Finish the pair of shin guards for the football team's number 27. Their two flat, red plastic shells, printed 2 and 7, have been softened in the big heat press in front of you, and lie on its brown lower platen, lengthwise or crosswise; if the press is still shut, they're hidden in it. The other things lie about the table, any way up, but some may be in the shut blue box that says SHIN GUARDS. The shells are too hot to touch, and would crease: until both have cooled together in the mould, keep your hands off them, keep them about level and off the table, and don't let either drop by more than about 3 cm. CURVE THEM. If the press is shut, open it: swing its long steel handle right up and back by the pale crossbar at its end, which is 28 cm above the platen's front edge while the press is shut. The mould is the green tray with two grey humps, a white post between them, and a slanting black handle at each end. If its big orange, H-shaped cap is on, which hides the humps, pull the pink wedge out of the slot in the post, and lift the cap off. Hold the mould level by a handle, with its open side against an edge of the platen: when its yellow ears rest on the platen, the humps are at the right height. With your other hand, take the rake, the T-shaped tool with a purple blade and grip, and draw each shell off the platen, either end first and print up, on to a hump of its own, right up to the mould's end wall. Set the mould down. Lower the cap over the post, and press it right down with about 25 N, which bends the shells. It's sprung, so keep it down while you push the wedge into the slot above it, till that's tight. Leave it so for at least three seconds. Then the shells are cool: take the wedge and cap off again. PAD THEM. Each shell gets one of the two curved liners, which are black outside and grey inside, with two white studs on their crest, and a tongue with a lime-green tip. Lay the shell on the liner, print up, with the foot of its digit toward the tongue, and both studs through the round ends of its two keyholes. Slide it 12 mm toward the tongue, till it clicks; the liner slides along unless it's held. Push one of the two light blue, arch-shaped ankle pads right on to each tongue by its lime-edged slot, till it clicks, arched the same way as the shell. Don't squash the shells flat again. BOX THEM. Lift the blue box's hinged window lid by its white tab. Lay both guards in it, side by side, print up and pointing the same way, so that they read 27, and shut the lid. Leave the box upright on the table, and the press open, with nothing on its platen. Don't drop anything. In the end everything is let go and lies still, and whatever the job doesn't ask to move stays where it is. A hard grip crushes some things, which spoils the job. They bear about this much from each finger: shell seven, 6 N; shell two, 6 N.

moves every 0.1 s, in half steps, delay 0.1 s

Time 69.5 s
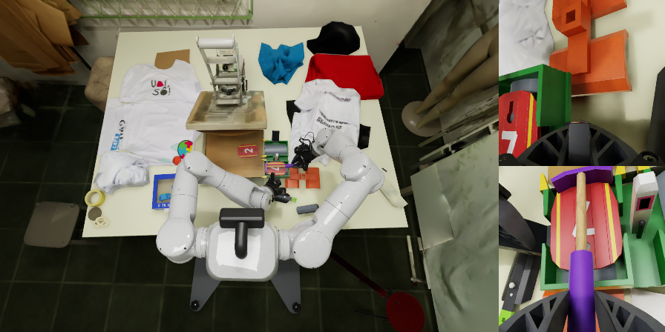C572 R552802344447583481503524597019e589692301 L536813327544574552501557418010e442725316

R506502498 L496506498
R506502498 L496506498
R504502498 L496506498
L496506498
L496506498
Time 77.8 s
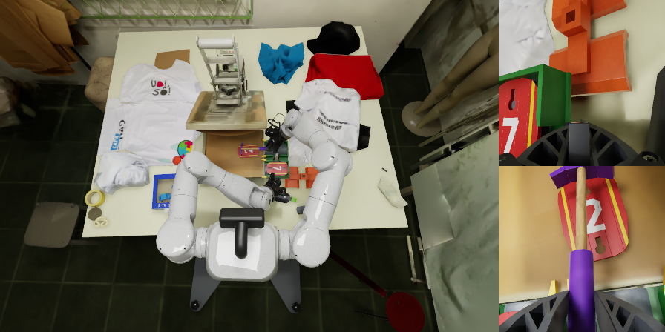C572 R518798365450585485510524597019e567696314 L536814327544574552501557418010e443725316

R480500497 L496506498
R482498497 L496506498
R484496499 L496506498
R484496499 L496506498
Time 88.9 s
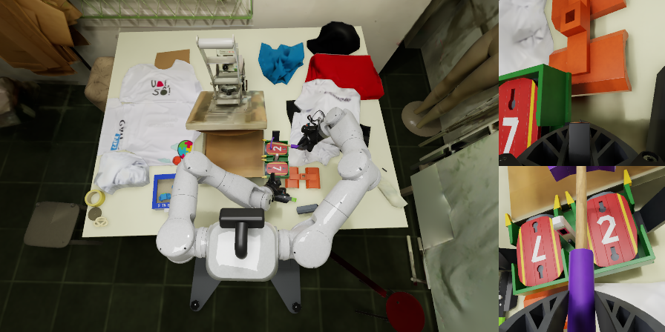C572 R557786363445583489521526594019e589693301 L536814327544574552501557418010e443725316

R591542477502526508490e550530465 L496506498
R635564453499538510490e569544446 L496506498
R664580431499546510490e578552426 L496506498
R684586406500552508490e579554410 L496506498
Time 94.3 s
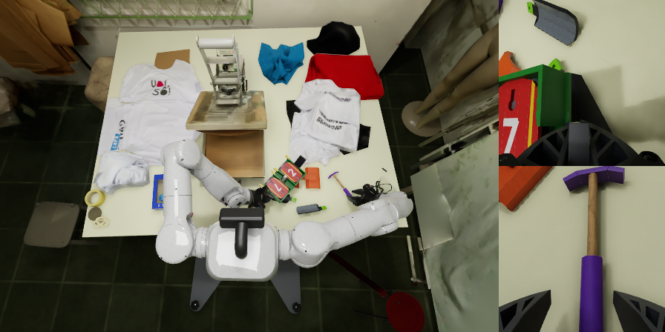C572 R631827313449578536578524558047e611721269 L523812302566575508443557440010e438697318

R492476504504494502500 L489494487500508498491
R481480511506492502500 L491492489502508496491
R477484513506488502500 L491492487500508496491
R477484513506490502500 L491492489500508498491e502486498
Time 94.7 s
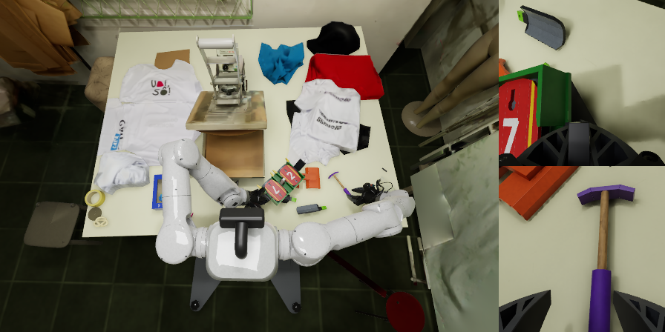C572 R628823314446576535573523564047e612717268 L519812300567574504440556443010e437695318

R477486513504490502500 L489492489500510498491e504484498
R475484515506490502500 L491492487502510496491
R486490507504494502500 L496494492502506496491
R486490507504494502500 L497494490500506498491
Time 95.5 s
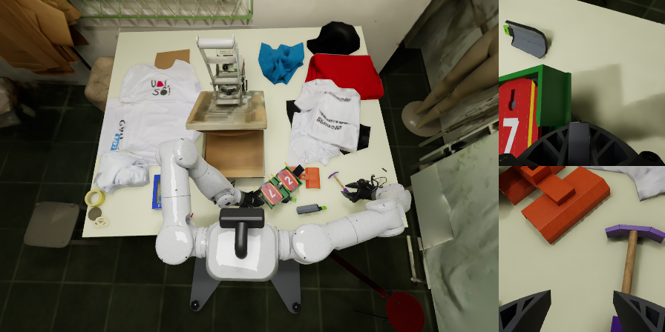C572 R619819318439573531563521574047e612714269 L513812297566575497435556449010e436692318

R475486511506488502500 L489492489500508496491
R475486513506488502500 L487494489500506498491
R475488515506488502500 L488492491500506498491
R475488515506488502500 L488494491500506496491
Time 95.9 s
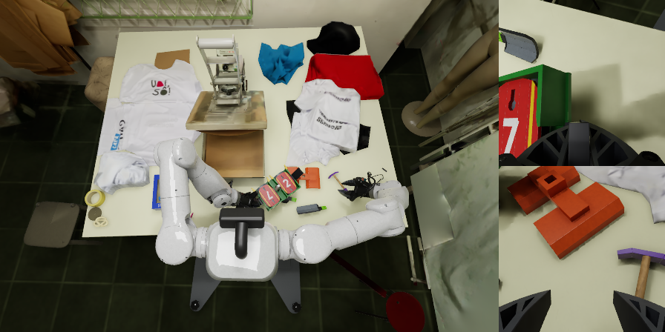C572 R614817320436571528557519580047e612712270 L509812295566575494433556452010e435691317

R475488515506488502500 L486494493502508496491
R473488515506488502500 L485494489500508498491
R475490515506490502500 L488492491500506498491
R475490515506490504500 L488492493
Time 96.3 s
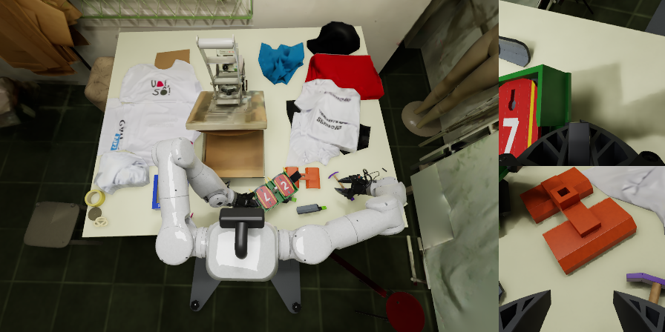C572 R609815322432569525550517585047e612712271 L505812293566575492430556455010e434689317

R475492515506488502500 L488494493500504496491
R473494515506488502500 L486494493500506496491
R473492515506488502500 L486494495500506498491
R473492515506488502500 L484494495500506498491
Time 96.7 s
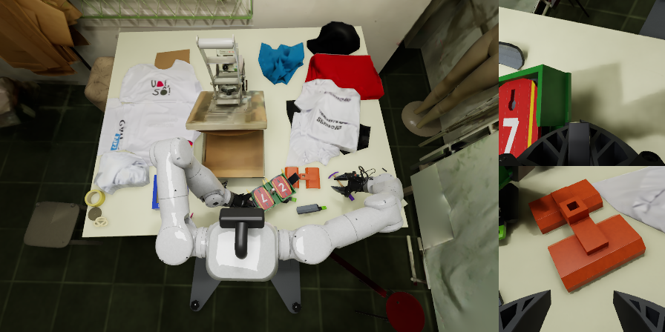C572 R604814325429567522542515589047e611712273 L501812292566575490429556457010e433689316

R477492513506490502500 L488494493500506496491
R475494515506490502500 L488494493
R473494515506488502500 L488494495500504498491
R471496514506488504500 L486494493500506498491
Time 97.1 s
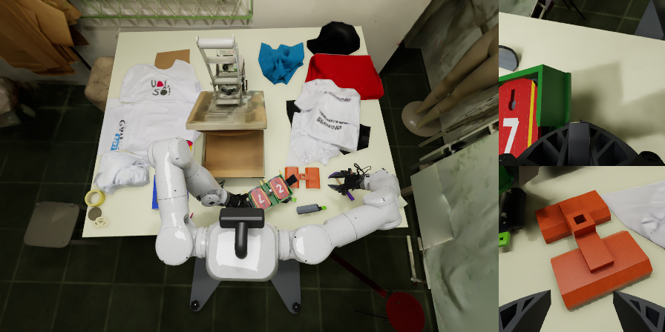C572 R599813328427565519535512593047e610712276 L497812292566575488428556459010e432688316

R473498513504488502500 L484494493500506498491
R475498513506488502500 L484494493500504498491
R479496513506490502500e498508502 L490494495500504496491
R479500511504490502500e498510502 L490494493498504496491
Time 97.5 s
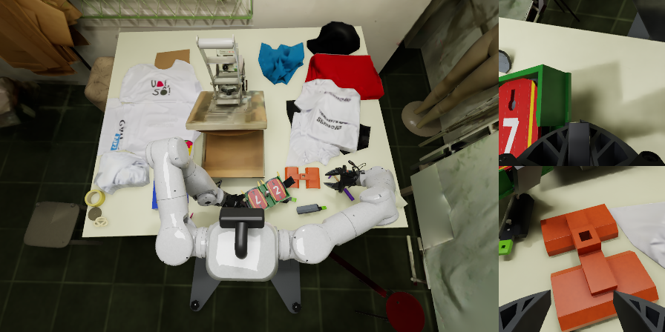C572 R594813329424563514526510596047e608713279 L493812291565575486427556462010e431686316

R477498513506490502500 L486494495500504498491
R473498513506488502500 L484494497500506498491
R473498515506488502500 L486494495500506496491
R473500515506488502500 L484496497500504496491
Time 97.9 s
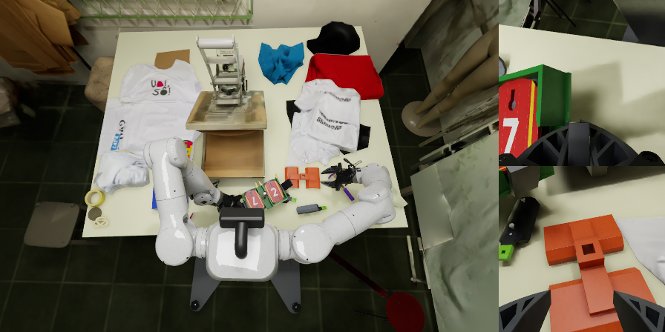C572 R589813332422562510519507598047e607714281 L488812289565574483426556464010e430686315

R479500511504490502500 L488496497500504498491
R479500511504490502500 L490496497
R477500513506488502500 L488496497500506498491
R473500515506488502500e494514506 L484496495500506496491
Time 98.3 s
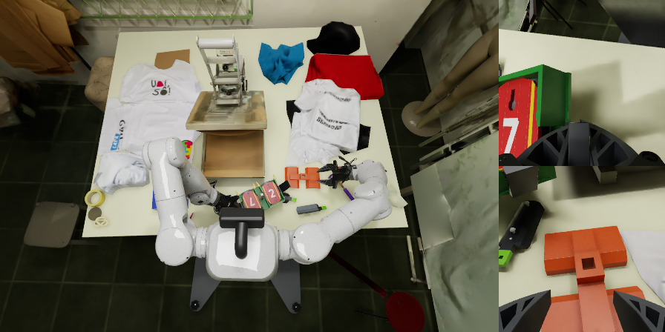C572 R584813334420560506510504599047e605716284 L485812289564575481424556466010e429685315

R473500515506488502500e496514504 L484494497502504496491
R473496517508490504500 L484496497500504498491
R479498511506490502500 L490494497
R490500505 L486496495500506498491
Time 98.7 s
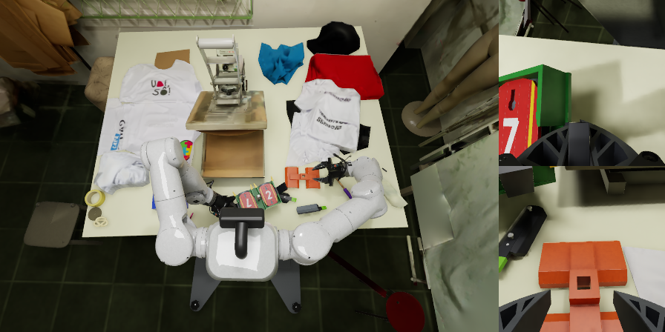C572 R579813336419559502503500600047e604718285 L480812288563575479424556468010e427685314

L482496495500506496491
L478498495500506496491
L476498497500506498491
L488498495
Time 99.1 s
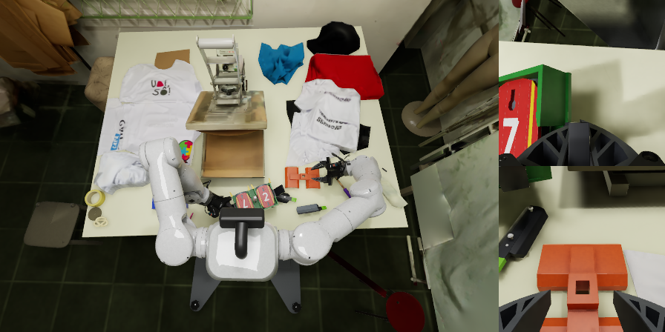C572 R578813337419559501502500600047e603719286 L475812287563574477422556472010e426685314

Re507506488 L490498499500504498491
Re507506486 L484500497500506496491
R502498502 L476502497500506498491
L480502495500506498491
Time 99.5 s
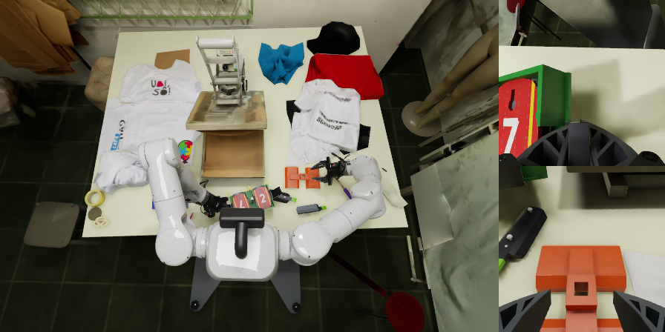C572 R578813337419558502502500600047e604720285 L470813287562575475421556475010e425685314

L482504495498506498491
L480508495498506498491
L478510497500506498491
L484506495
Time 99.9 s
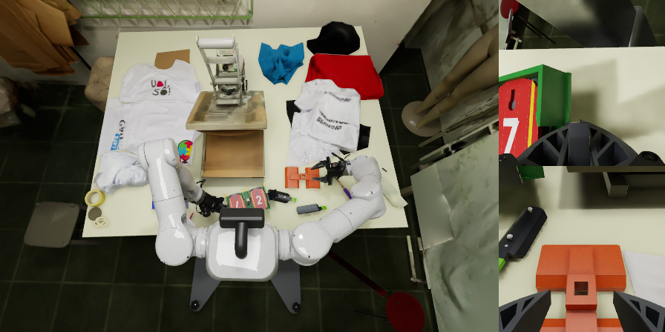C572 R578813337419558502502500600047e604720285 L465815287560575473420556478010e424686314

L486508495498504496491
L484510497498506496491
Re505506488 L480514497498506498491
Re507506488 L488508495
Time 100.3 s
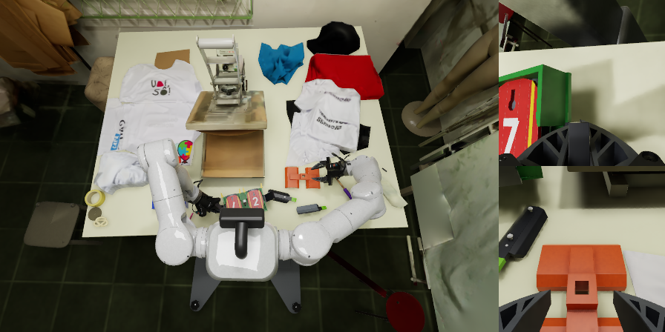C572 R579813336419559501501500600047e604720284 L461817287560574470420557481010e423689315

R500496504 L488508495498504498491
L486512497498506498491
L482516499500506498491
L490510497
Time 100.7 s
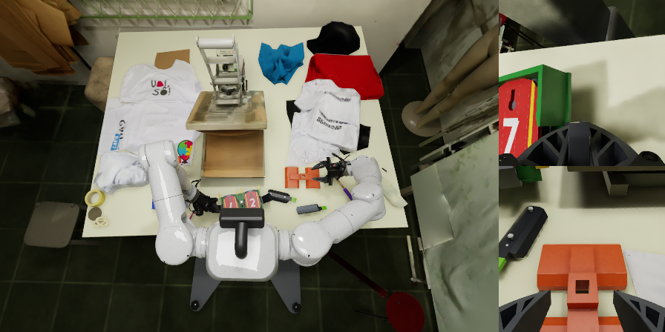C572 R578813337419559502502500600047e604721283 L457820287559575468419557483010e422691315

L488508495498504498491
L486512497
L482516497498506498491
L490510495
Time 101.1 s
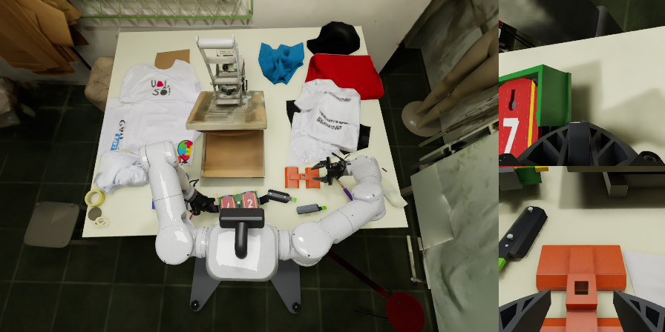C572 R578813337419559502502500600047e605721283 L453823287558575467419556486010e422694315

L490510495
L488514497498504498491
L486516497
Re505506490 L492520496498504496491
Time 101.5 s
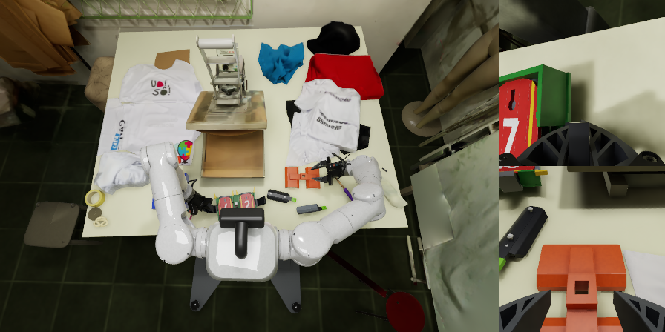C572 R578813337419559502502500600047e605721283 L449826288557575465418556487010e421698315

Re505506490 L496524494
L502518492
L508516494
L508520496
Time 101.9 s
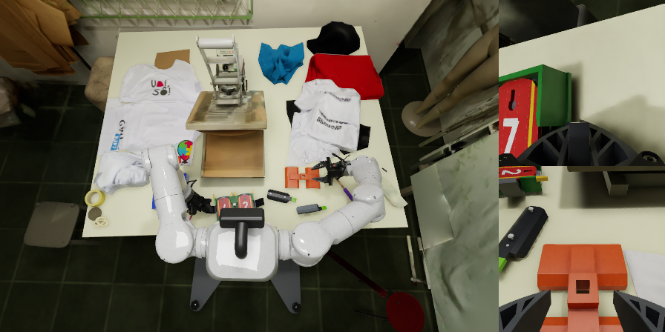C572 R579813336419559502502500600047e605722282 L448830288557574465418557488010e420702316

L508514494
L508504492
L504500494
L504500496
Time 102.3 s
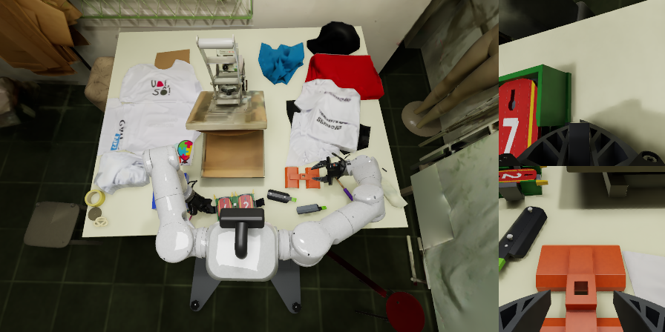C572 R578813337419559502502500600047e605722282 L448832288558574465419557488010e420704316

L504500496500502500521
L504500496500502500521
L504500496500500500516
L504500498
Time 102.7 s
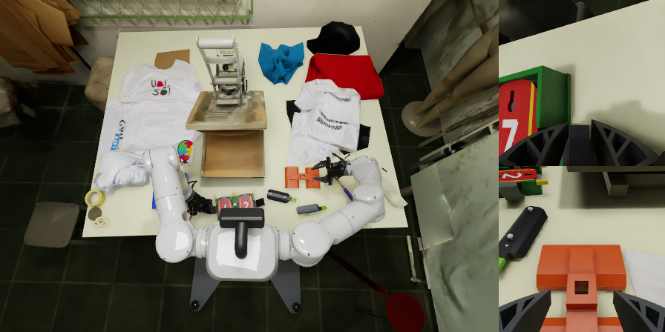C572 R578813337419559502502500600047e605722282 L448832287557574464419557488029e420704316

hold
hold
hold
L494490504
L487482509
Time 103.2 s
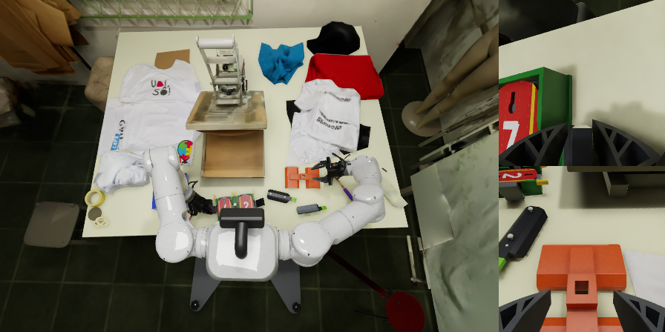C572 R578813337419559502502500600047e605722282 L449831287557574464419557488029e420703316

L481476513
L481474513500498500500
L481474511
L481476513
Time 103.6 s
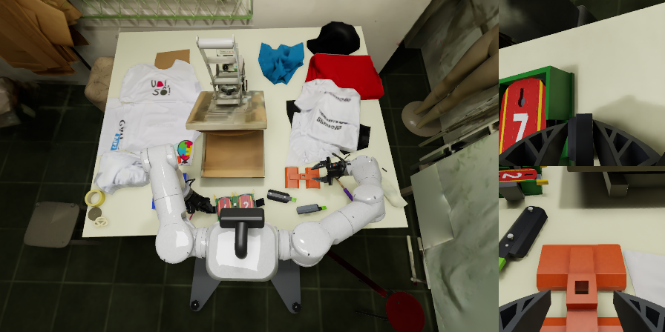C572 R578813337419559502502500600047e605722282 L445827289557574464419557488029e420700315

L481476513498498500500
L487482509
L492480508498494500500
L496474506496490500500
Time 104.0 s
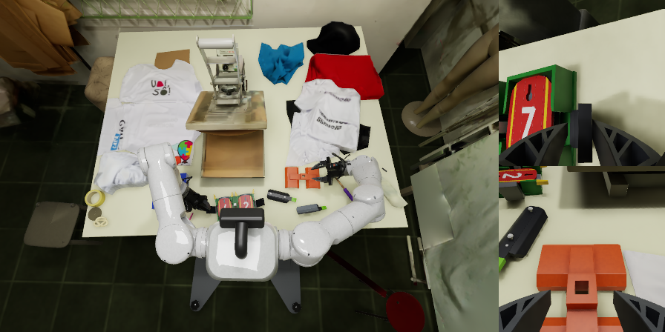C572 R578813337419559502502500600047e605722282 L443823291558573464419557486029e419696315

L496472504494488500500
L496474504494488500500
L498478504496490498500
L498480504496492498500
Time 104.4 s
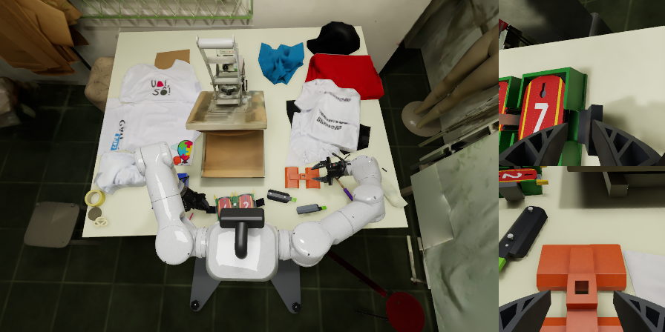C572 R579813337419559502502500600047e605722282 L443818291561571466421557478029e417693314

Re504506492 L496480502496492500500
Re505506490 L498488502498494500500
L498490502498494500500
L500488502498494500500
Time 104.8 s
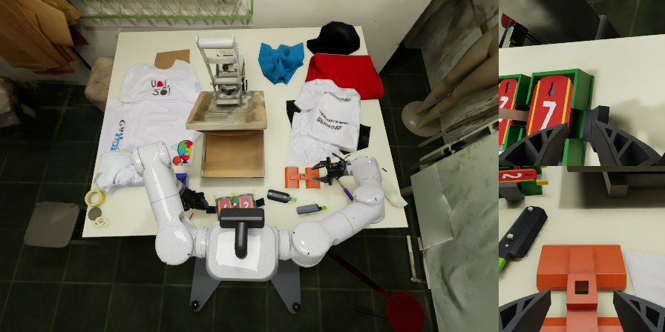C572 R579813337419559502502500600047e605722281 L443815291563570467422557473029e417691313

L498486502498494500500
L500486502496494500500
L498488502496494500500
L500488502498494500500
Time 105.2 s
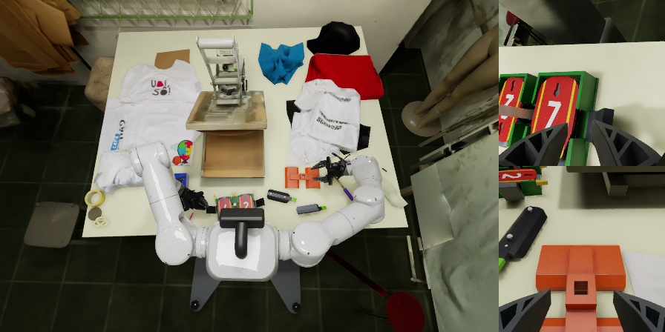C572 R578813337419559502502500600047e605722281 L443813291564570467423556470029e416689312

L498490502
L498490502498496500500
L498490502498494500500
L500490502
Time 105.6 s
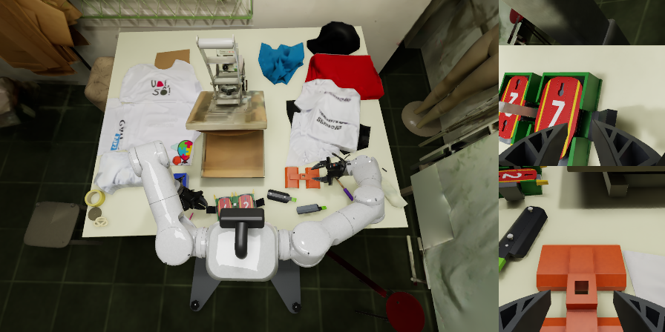C572 R578813337419559502502500600047e605723281 L443812291565569468424556467029e416688312

L500490500498496500500
L500492502498496498500
L500492502498496498500
L498492502498496500500
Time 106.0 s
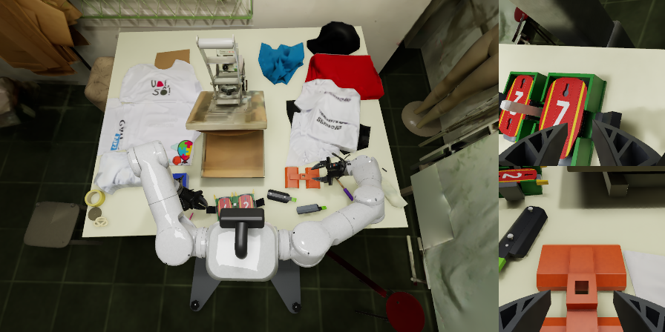C572 R578813337419559502502500600047e605723281 L443810291566568469425556465029e416687311

L498492502498496500500
L498490502498494500500
L498492502
L500496502467466514500
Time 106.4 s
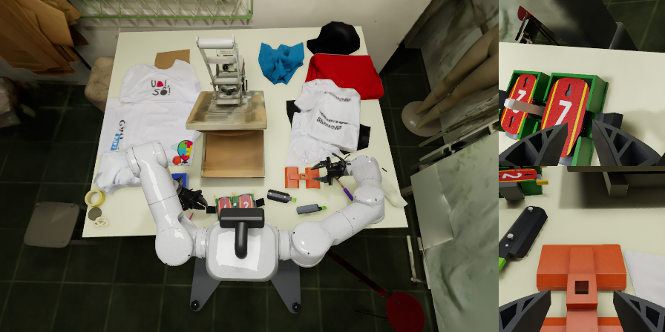C572 R578813337419559502502500600047e605723281 L443809291567568470426556462029e417687312

L500498500436434528500
L496502496428428534500
L494502494426428534500
L494502492457462520500
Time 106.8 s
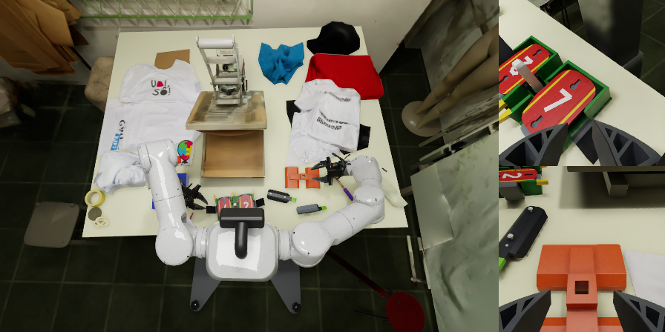C572 R578813337419559502502500600047e605723281 L443809292567569471452510413029e424688315

L500498496486488505500
hold
hold
hold
